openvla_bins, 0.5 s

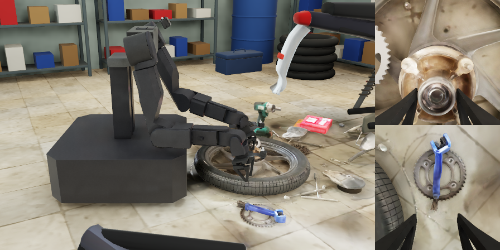R 252 214 1563, 29 93 21, -41 32 -85, 54. L 329 111 1959, 34 85 40, 24 34 -91, 51. Base. Camera 908, 0 -94 -34

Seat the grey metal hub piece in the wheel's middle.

128 128 128 128 128 128 139 127 138 132 126 126 129 27 128 128 128
